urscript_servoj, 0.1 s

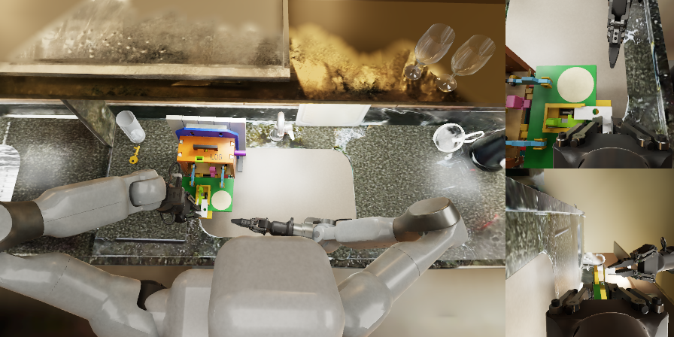R joints 12 36 -112 111 -44 -4 50, 261 42 99, 16 99 0, 0 0 100, 20. L joints -90 -45 138 -133 -66 18 27, 277 151 134, 1 -37 -93, -100 3 -2, 14. Camera 50 -5 1217, 33 -1 -94, 1 -100 1
servoj([0.2114, 0.6207, -1.9499, 1.9402, -0.7609, -0.0748, 0.8652]) # right
rq_move(198) # right
servoj([-1.5680, -0.7785, 2.4119, -2.3229, -1.1477, 0.3145, 0.4692]) # left
rq_move(216) # left

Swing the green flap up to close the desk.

rq_move(199) # right
servoj([-1.5616, -0.7840, 2.4037, -2.3084, -1.1518, 0.3102, 0.4813]) # left
rq_move(255) # left
